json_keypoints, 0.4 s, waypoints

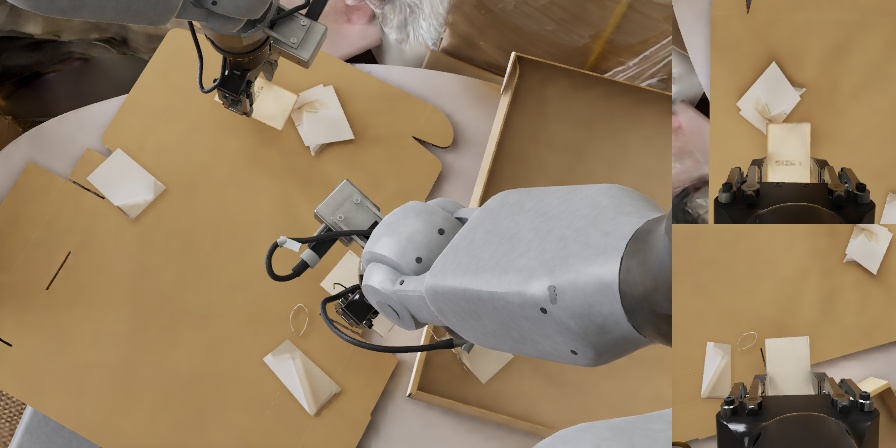R 347 -146 104, 6 16 -99, 93 -36 0, 45. L 532 55 61, 2 -2 -100, -99 11 -2, 48. Camera 147 -187 1118, 25 9 -96, 35 -94 0
{"right": {"points": [339.7, -164.7, 222.6, 317.2, -134.0, 104.3, 377.5, -157.6, 104.5]}, "left": {"points": [530.1, 57.0, 180.8, 498.5, 58.8, 60.1, 566.4, 51.4, 61.6]}}

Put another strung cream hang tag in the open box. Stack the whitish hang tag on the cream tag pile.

{"right": {"points": [368.3, -254.3, 222.8, 350.0, -224.9, 104.4, 403.0, -247.6, 104.6]}, "left": {"points": [536.2, 24.1, 181.1, 511.4, 31.9, 60.0, 567.4, 7.4, 62.5]}}
